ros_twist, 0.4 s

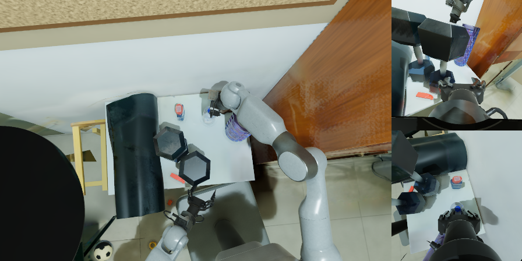R 679 -86 179, 10 21 -97, 90 -44 -1, 24. L 337 43 167, 54 -65 -53, -64 -73 25, 89. Camera 404 78 1421, 16 -5 -99, -30 -95 0

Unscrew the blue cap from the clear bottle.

right_twist: {linear: {x: -0.141, y: 0.032, z: 0.085}, angular: {x: 0.00, y: 0.00, z: 0.11}}
right_gripper: {position: 0.000}
left_twist: {linear: {x: 0.000, y: -0.001, z: 0.000}, angular: {x: 0.00, y: 0.00, z: -0.01}}
left_gripper: {position: 0.089}
